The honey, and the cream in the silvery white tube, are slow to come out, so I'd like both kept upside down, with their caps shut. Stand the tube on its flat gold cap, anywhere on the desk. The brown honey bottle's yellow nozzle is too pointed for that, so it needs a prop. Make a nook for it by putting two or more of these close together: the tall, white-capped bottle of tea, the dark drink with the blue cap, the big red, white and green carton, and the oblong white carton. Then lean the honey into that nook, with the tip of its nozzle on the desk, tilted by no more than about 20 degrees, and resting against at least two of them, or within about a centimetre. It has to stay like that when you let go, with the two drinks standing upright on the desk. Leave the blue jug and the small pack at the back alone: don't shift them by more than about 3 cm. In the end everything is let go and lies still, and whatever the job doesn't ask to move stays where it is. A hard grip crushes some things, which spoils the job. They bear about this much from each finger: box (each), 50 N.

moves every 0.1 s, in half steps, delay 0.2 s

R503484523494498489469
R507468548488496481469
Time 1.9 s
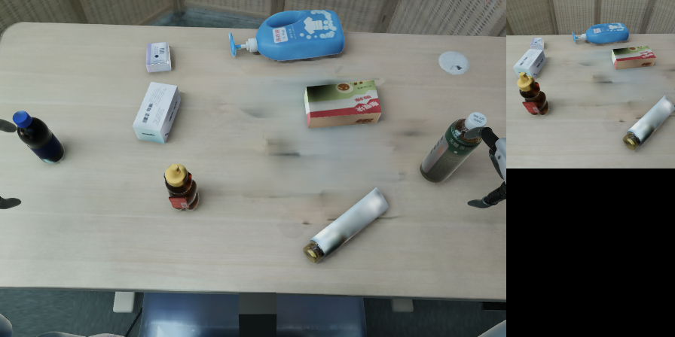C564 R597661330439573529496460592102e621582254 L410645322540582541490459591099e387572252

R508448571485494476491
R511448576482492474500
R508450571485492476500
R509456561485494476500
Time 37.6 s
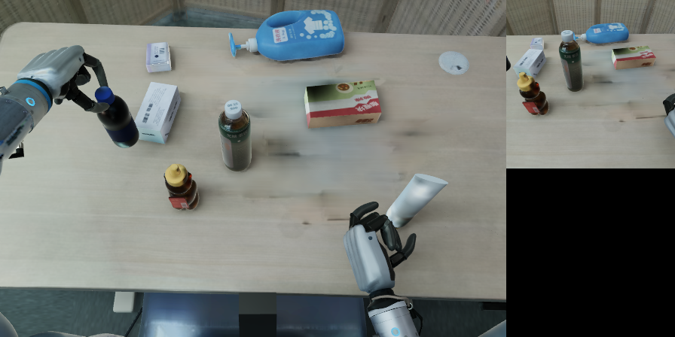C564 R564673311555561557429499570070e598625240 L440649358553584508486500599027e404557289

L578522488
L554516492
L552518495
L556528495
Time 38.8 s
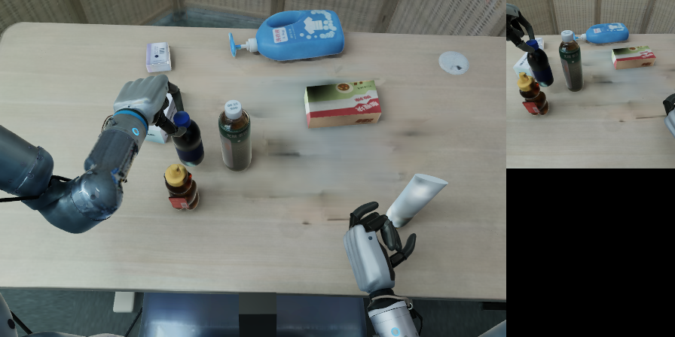C564 R564673311555561557429499570070e598625240 L471664355553584507486500599027e421579305

L523524497
L519520497
L515516499
L511510499
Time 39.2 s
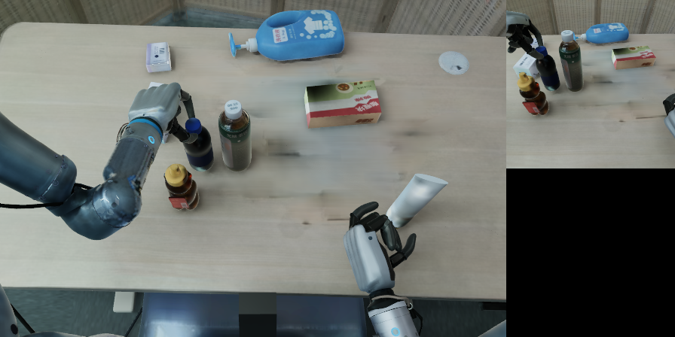C564 R564673311555561557429499570070e598625240 L475669355553584507486500599027e424585307

L508508498
L506510499
L504514500
L504516498
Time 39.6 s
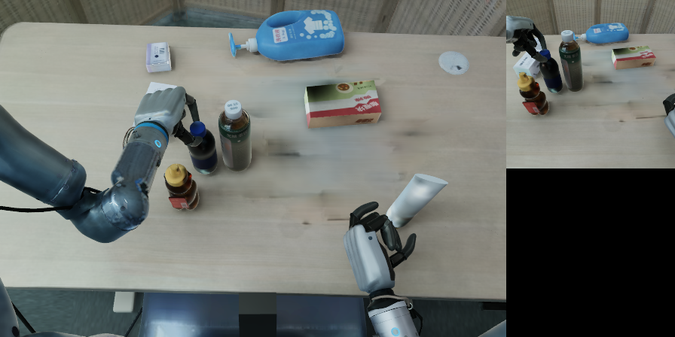C564 R564673311555561557429499570070e598625240 L477671355553584508486500599027e426587307

L503512496
L501508497
hold
L501502497
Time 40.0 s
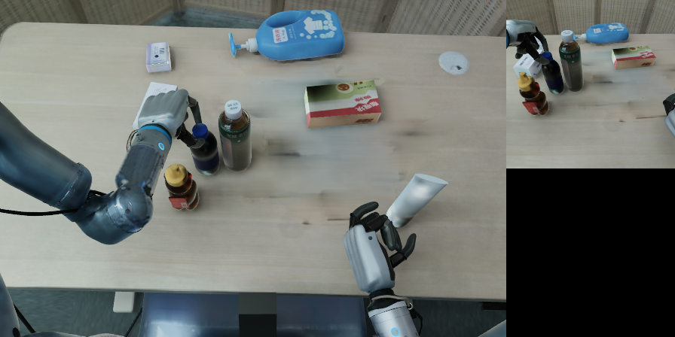C564 R564673311555561557429499570070e598625240 L477673355553584508486500599027e427589307

L500502496
L500502496
hold
hold
hold
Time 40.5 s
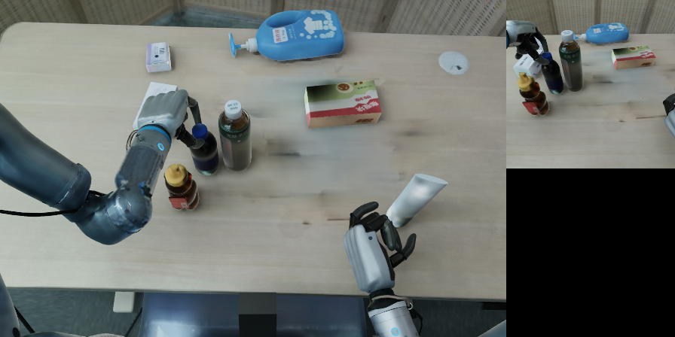C564 R564673311555561557429499570070e598625240 L477673355553584508486500599027e427589307

L502500499500500500534
L500500500500500500534
L500500500500500500521
L500502500498500501506
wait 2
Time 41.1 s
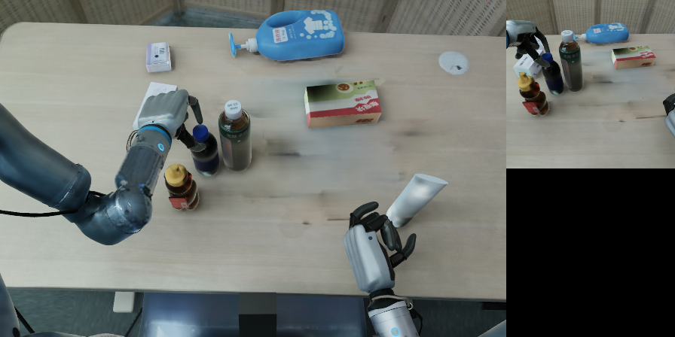C564 R564673311555561557429499570070e598625240 L477673355553584508486500599047e427589307

hold
L497482499
L496466500
L494444501
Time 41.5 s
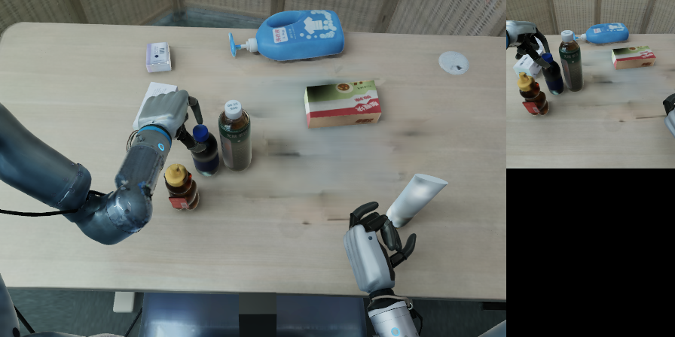C564 R564673311555561557429499570070e598625240 L477673354553584507486500599048e426588307

L494432501
L495428503
L496428502
L498458501
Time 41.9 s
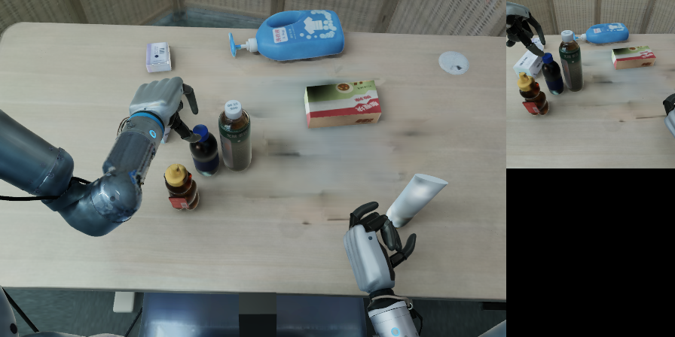C564 R564673311555561557429499570070e598625240 L476662354553585507486501599048e424580307

L501486502
hold
hold
hold
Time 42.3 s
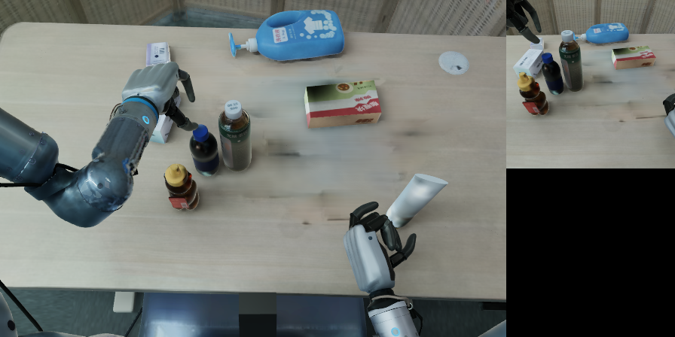C564 R564673311555561557429499570070e598625240 L476655355553584507486500599048e422574306

L487506489503498489540
L474512477507494478540
L454528465505490475525
L454530461506492469512
L452532460507492467507
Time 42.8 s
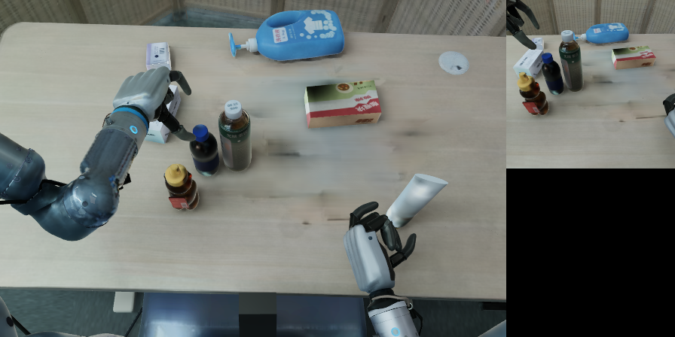C564 R564673311555561557429499570070e598625240 L474655352562577512484497599086e417578303

L449534459506492468500
L449534459506494468500
L452532460506494468500
L451534458506494469500
